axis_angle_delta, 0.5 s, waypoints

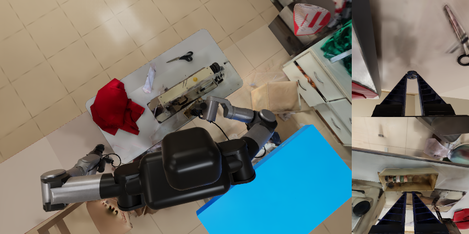R 287 -166 81, 15 9 -98, -51 86 0, 16. L 168 555 -10, 29 23 -93, -68 74 -3, 26. Camera 145 2 1131, 10 -3 -99, -22 -98 1

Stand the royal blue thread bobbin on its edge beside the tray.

right rotation: -0.27 0.67 0.68 0.1; gripper: 1.7
left position: 1.7 -18.0 5.4; rotation: -0.82 0.13 0.56 34.4; gripper: 2.2
